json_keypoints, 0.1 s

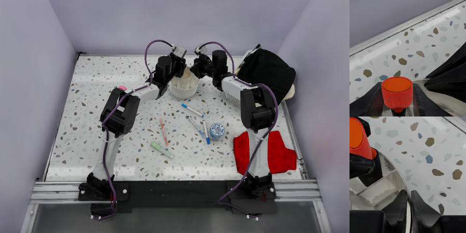R 581 -79 95, 68 64 -35, 69 -73 1, 6. L 578 -27 135, 83 -54 -14, -55 -83 -1, 26. Camera -149 42 945, 47 -3 -88, -1 -100 3
{"right": {"points": [499.3, -155.7, 137.3, 572.4, -69.4, 95.2, 590.0, -88.0, 95.5]}, "left": {"points": [478.6, 38.0, 152.3, 565.1, -46.5, 134.9, 590.4, -8.3, 135.3]}}

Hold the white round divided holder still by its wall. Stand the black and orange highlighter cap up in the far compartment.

{"right": {"points": [499.2, -155.6, 137.3, 574.3, -71.4, 95.2, 588.1, -85.9, 95.5]}, "left": {"points": [480.5, 36.2, 156.1, 574.4, -37.4, 139.9, 585.5, -20.8, 140.3]}}
